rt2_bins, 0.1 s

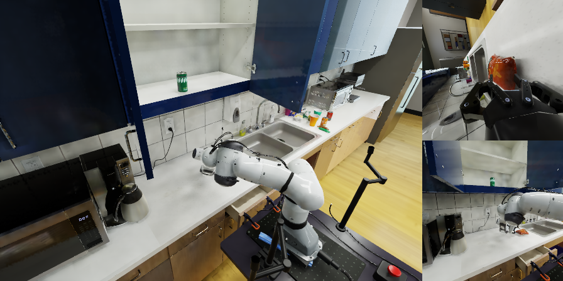R 618 -200 65, -19 -86 -48, 10 47 -88, 63. Camera -247 695 994, 67 -54 -52, -63 -78 0

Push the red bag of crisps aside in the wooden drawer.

0 128 127 129 127 128 128 71
